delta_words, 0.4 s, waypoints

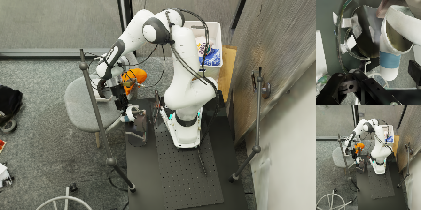R -181 1455 652, 29 60 -75, -17 -73 -66, 69. Camera 1629, 0 90 44, 100 0 0

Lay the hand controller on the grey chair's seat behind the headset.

R left 1 down 15 near 27 tipaway 1 tipleft 1 open 1
